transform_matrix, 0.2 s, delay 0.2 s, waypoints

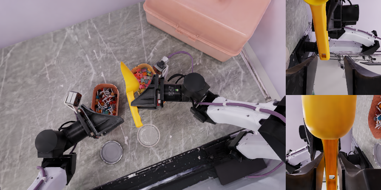R 265 -18 173, 39 92 -9, -8 -6 -99, 22. L 233 51 193, 24 -97 -1, 1 -1 100, 46. Camera 146 -8 752, 23 -7 -97, -35 -94 -1
right matrix: 0.917 -0.080 0.390 0.265 -0.395 -0.064 0.916 -0.018 -0.048 -0.995 -0.090 0.173; gripper: 0.022
left matrix: 0.971 0.014 0.240 0.233 0.241 -0.010 -0.971 0.051 -0.011 1.000 -0.013 0.193; gripper: 0.046

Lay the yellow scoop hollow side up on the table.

right matrix: 0.910 -0.022 0.415 0.268 -0.415 -0.008 0.910 -0.015 -0.017 -1.000 -0.016 0.191; gripper: 0.000
left matrix: 0.971 0.011 0.239 0.232 0.239 -0.008 -0.971 0.052 -0.009 1.000 -0.010 0.193
